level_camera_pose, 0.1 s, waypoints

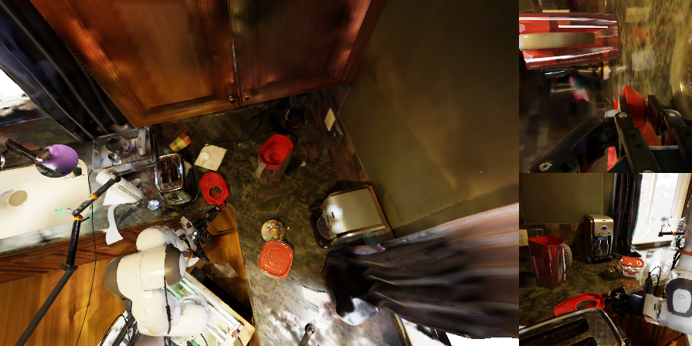R -210 1262 359, 68 15 72, -13 99 -8, 21. Camera 1324, 0 91 41, 100 0 0
R447815340568515572487599492021

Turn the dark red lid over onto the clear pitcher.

R449806337568518571483598491000
